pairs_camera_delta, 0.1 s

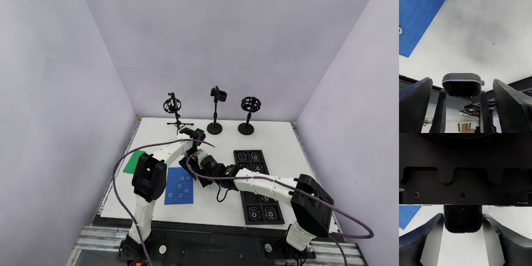R 22 216 793, -42 9 90, 77 -49 40, 43. L 4 208 817, 12 75 65, 77 -48 41, 70. Camera 832, -3 -66 -75

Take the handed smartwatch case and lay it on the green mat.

R: position x=+0 y=+0 z=+0 rotation rx=+0.1 ry=-0.1 rz=+0.0 grip=-43 | L: position x=+0 y=-1 z=-1 rotation rx=+0.0 ry=+0.1 rz=-0.3 grip=+1
